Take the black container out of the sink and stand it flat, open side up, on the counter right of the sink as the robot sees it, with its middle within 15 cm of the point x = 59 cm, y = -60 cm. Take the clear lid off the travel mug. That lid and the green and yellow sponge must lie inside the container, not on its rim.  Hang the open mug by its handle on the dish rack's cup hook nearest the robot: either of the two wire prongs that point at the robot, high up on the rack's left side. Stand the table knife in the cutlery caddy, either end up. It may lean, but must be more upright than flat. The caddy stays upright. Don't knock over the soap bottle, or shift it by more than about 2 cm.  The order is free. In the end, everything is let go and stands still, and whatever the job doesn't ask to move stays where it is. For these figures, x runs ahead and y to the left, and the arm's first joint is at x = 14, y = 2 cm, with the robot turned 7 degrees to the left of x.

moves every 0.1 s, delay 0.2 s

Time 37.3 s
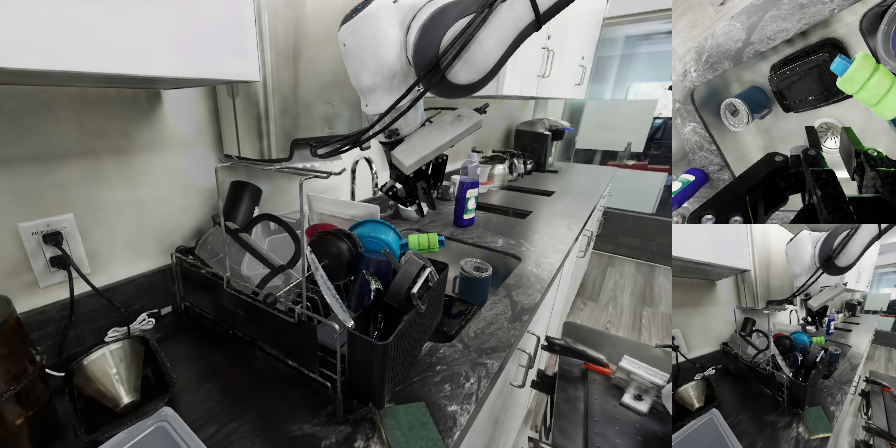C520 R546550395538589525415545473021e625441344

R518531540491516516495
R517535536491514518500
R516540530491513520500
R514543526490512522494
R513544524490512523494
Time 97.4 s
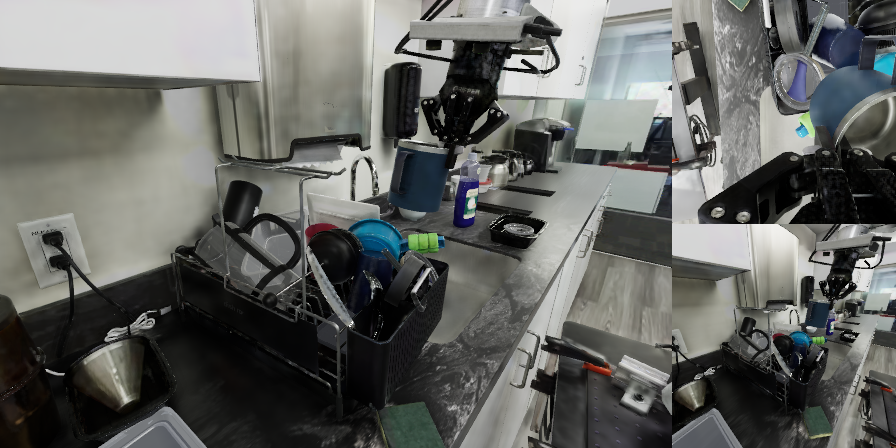C520 R546524372482598502427485567006e659444306

R467501460501496509495
R469500464501496508495
R472499470500497508495
R477498481500498507495
R479497484500499506495
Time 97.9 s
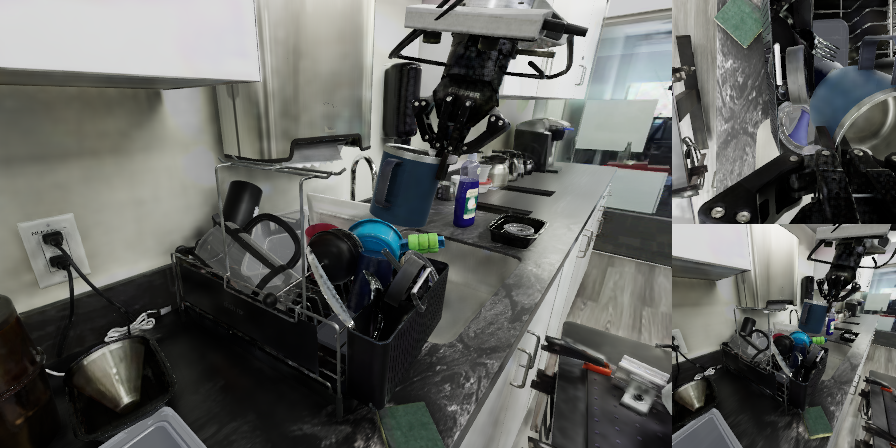C520 R538526357477597504424479561006e661445305

R480497486500499506495
R480497486499499506495
R481497486499499506495
R482497487499499506495
R482497488499499505495
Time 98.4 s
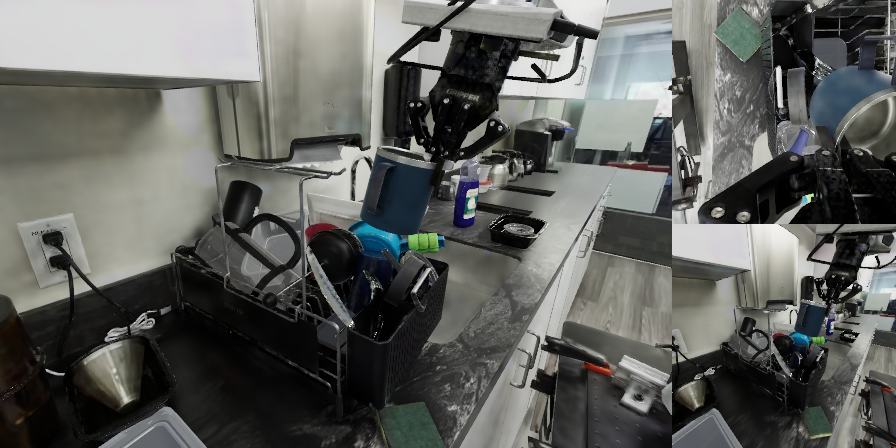C520 R535526351474597504423477559006e662445304

R482496488499499505495
R482496488499499505495
R482496490499499505495
R484496493499500505495
R485497495499500505495
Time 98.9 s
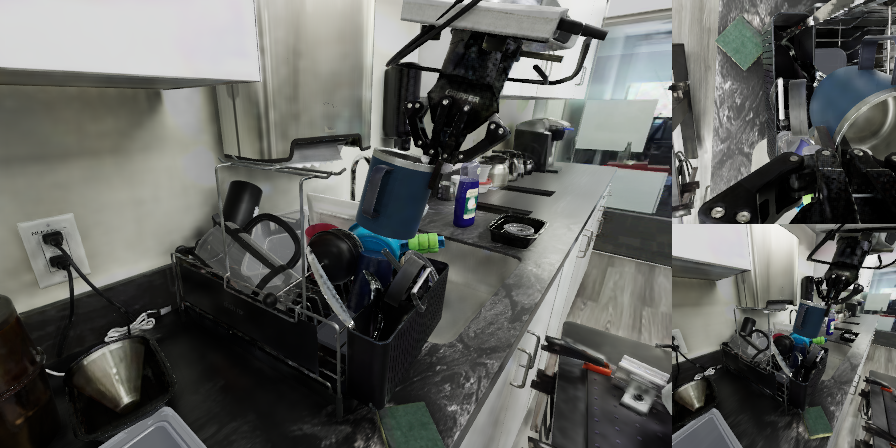C520 R533527348473596504422476558006e662445305

R486497496499500505495
R486496496499500505495
R486496496499500504495
R489497497499500503495
R492498499
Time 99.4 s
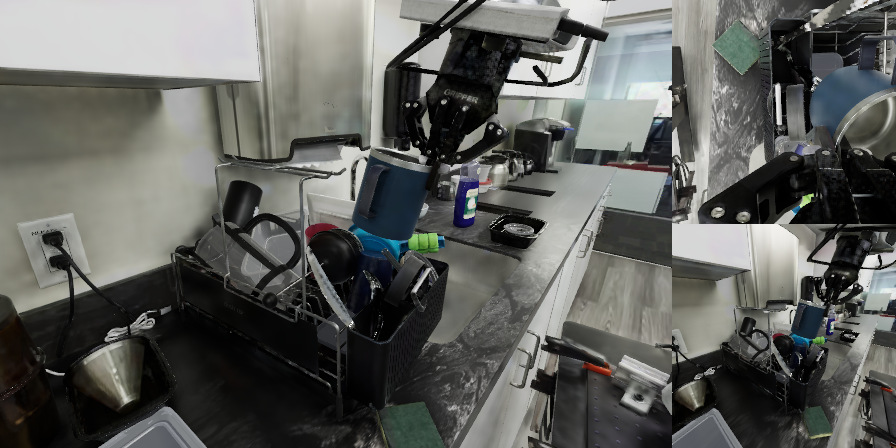C520 R532526347471596504423474558006e662445304

R495499501
R496500502
R497501502
R498501502
R498500502
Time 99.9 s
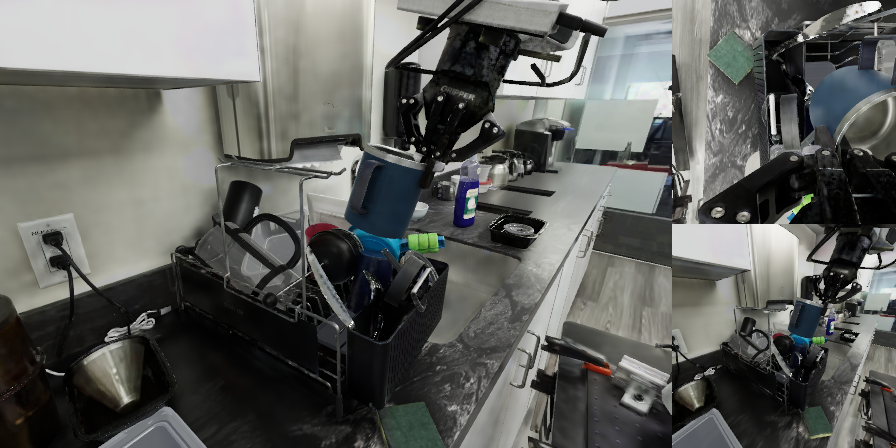C520 R530526346469595503424473559006e662445304

R498499502
R499498502
R499498501
hold
hold
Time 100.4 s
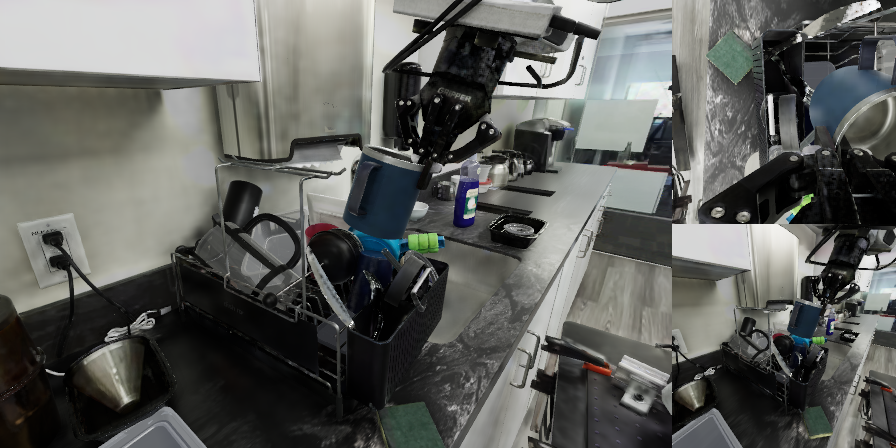C520 R529526347469595503424473559006e661445305

hold
hold
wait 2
R497500506501499500495
R492500512502498500495
R486500516
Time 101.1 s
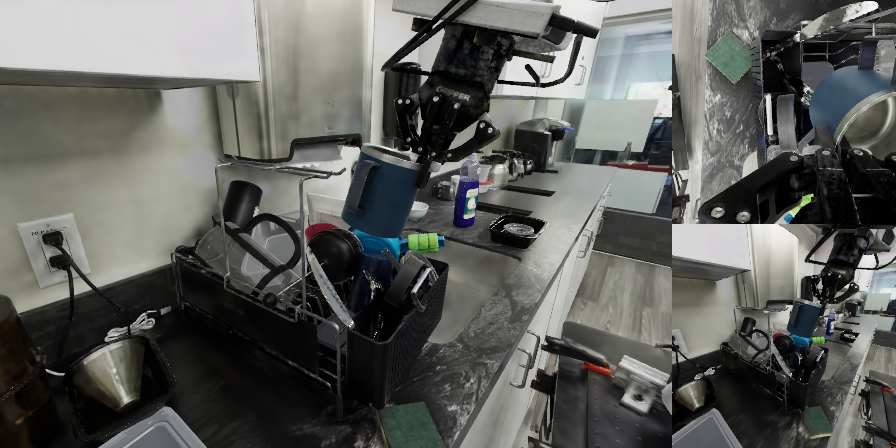C520 R529526347469595504423473558006e660445305

R481500519
R476502519501498500495
R474503519500498500495
R473503519
R473503519499499501495
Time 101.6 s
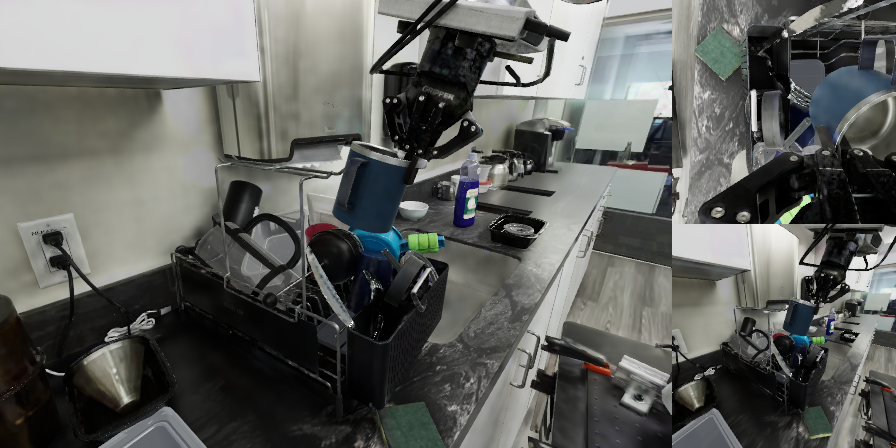C520 R525525351469595503422473557006e655443307

R475505518495499502495
R477507516491498503495
R482509510485497505495
R486511505482496507495
R490512499479495508495
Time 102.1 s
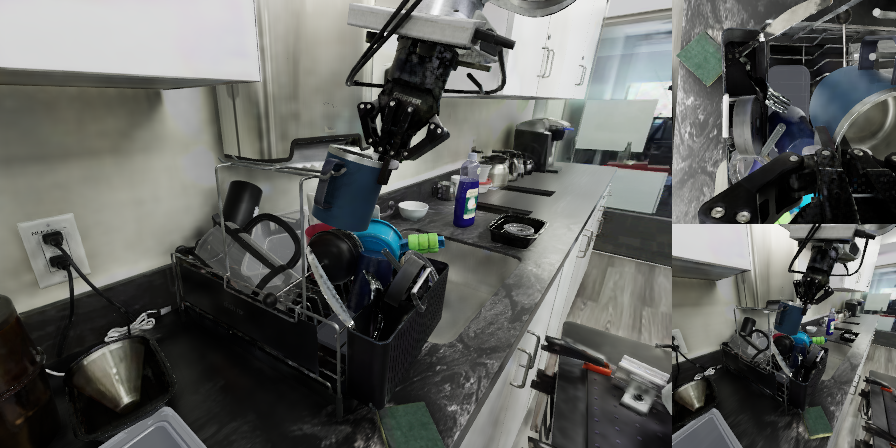C520 R517527357468595497422475557006e646440313

R492512494479495507495
R494511490478495507495
R494511488478495507495
R494510487479496506495
R494509488480497505495
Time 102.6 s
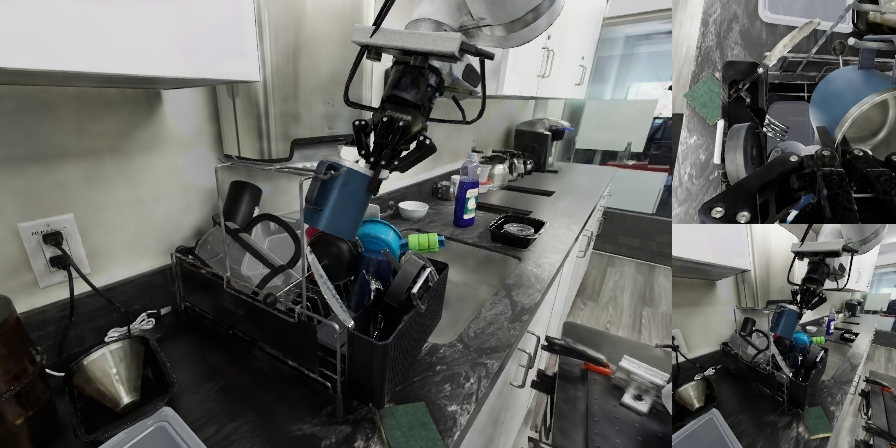C520 R514531358459587471421482559006e641438321

R495508488483497504495
R495507488484497504495
R496507487483498504495
R497507487484498503495
R498506490489498502495
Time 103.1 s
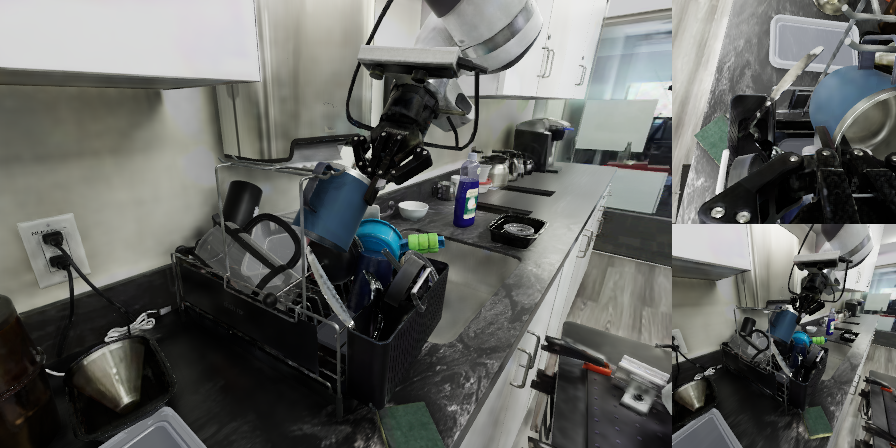C520 R513533356453574452420489559006e635438326

R499505492493499500495
R499502492496499499495
R500501491497499499495
R501500491497499499495
R502501491497499498495
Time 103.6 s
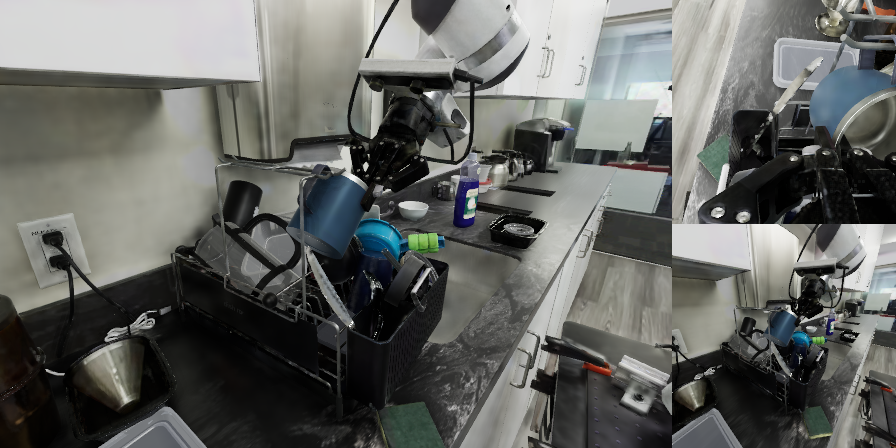C520 R512535355451568445420492560006e632438329

R502502493
R502502496
R502502498
hold
hold
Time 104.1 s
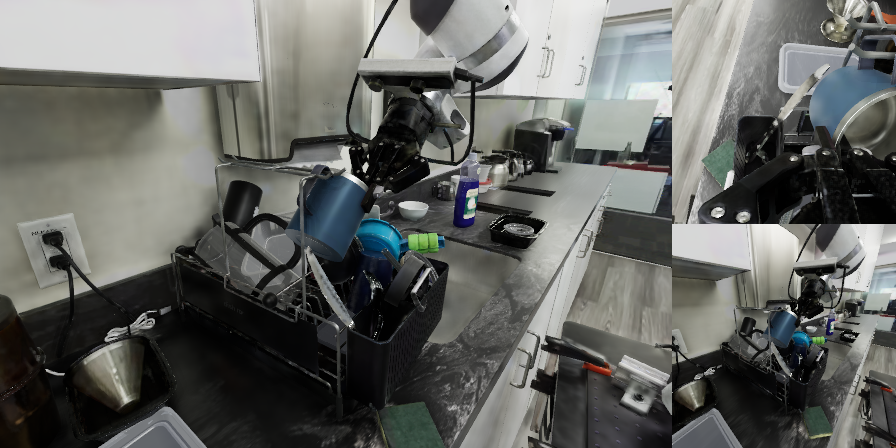C520 R512535353453566442419493558006e632438329

hold
hold
hold
R501500500501500500521
R501500500501500500521
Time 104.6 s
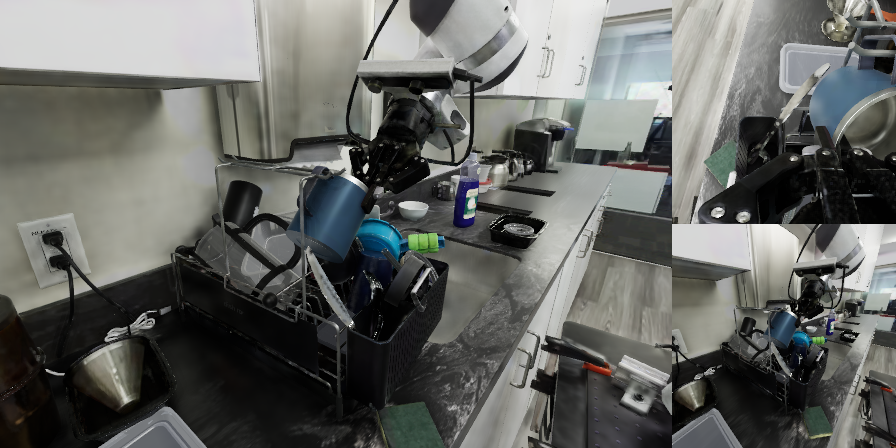C520 R512535353453566442420494559006e631438330

R501500500501500500520
R502501499501500500511
R502502499
R502502499
R503502499
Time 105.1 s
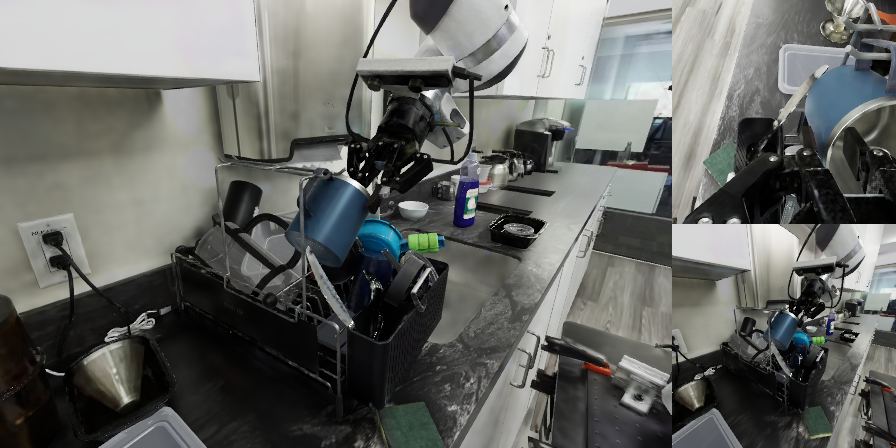C520 R511535353452566442420494559027e632438330

R503502499
R503502500
R502502500
R502502500
hold
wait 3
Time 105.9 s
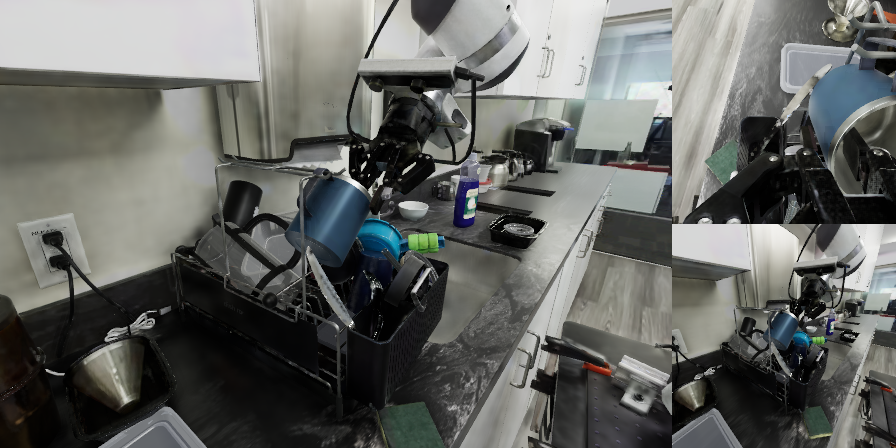C520 R512535353453567442419494559027e632438329

hold
hold
R506491508
R513482516
R518473523
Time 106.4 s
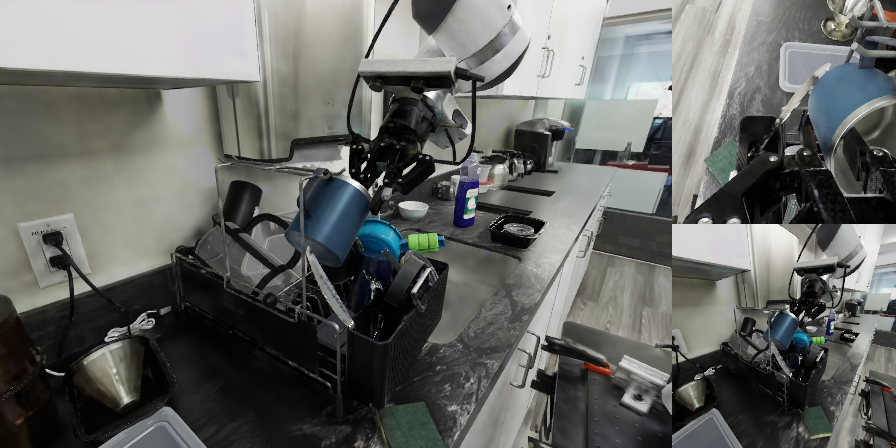C520 R512535353453567443420494559027e633438329

R522466527
R524465518501497498500
R525468509505494496500
R521480488510491492505
R517490471513489490505
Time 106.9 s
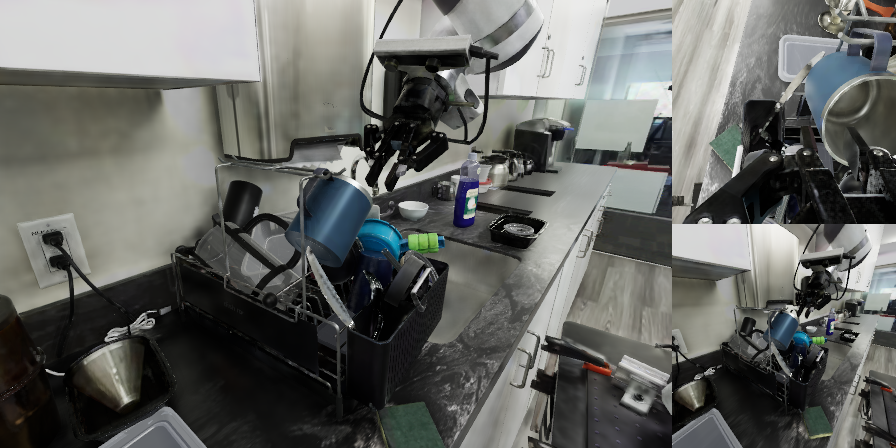C520 R519528360453569445419493559027e638438327

R513498459516487488509
R512504453517487487505
R513508453518487488510
R513509454518488488506
R512512457518488489510
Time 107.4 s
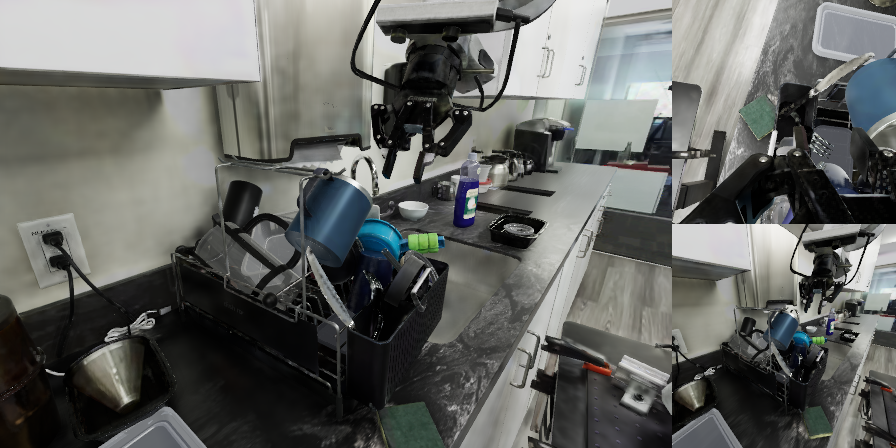C520 R525525350472585455411494545038e645439321

R511515458518487490505
R510520461518487491510
R508525463518487491506
R507530467517487492505
R505534470516487493500
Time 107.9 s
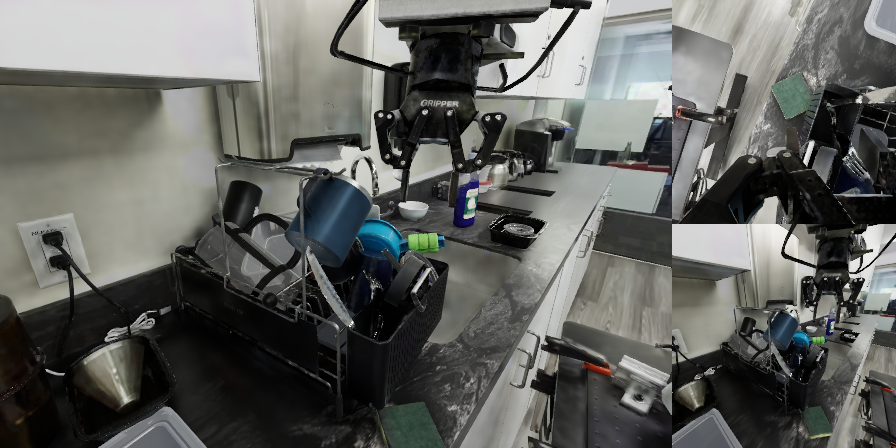C520 R529530333491596475404498529051e648440315

R503539474515488495506
R500543478513488495506
R498547481511489496510
R496549484510489497505
R495550487508490498510
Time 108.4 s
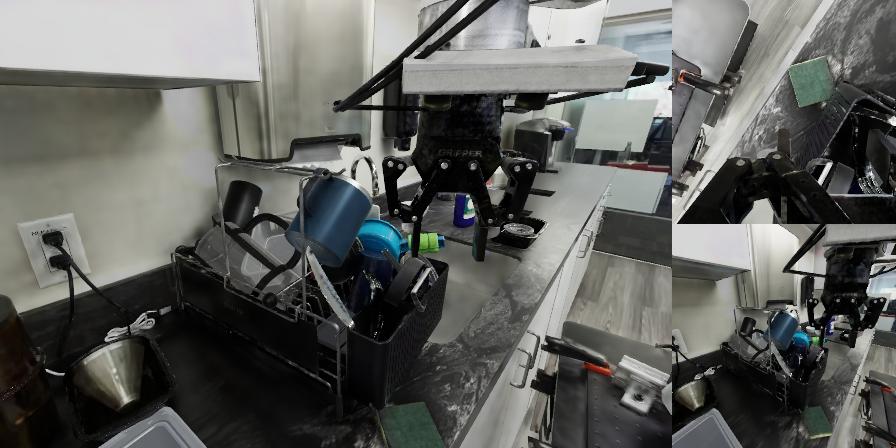C520 R532542323500600497401500514060e646440312

R494551488507490498506
R494552490506491498511
R494552491506491498506
R493553492506491499510
R493553493505492499506
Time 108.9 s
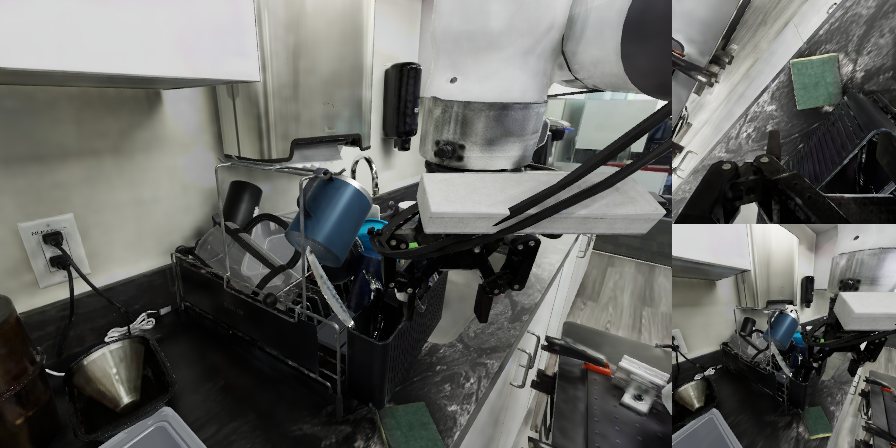C520 R532559319500599512400499502075e638439312

R494539494503494499500
R494537494502495498500
R493533495502495498500
R493533495502495499500
R494527495500497499500
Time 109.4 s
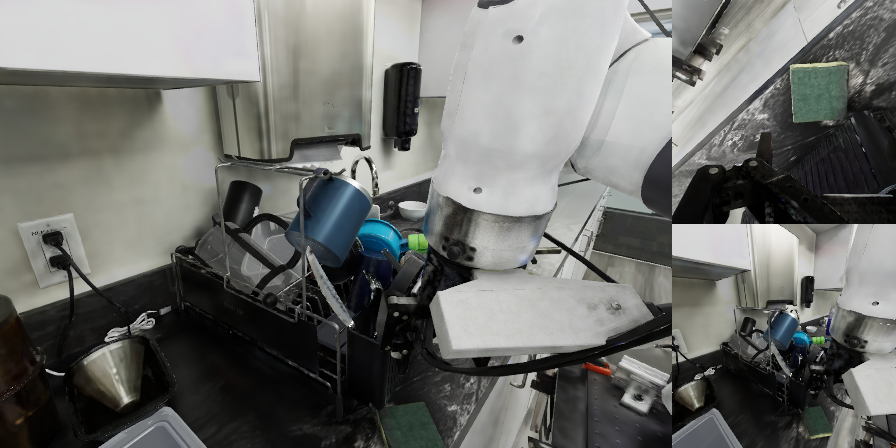C520 R531574318497598521400499493083e627439315

R494525495499497498506
R495522496499497498506
R494520496
R494518495499498499500
R494517495499498499500
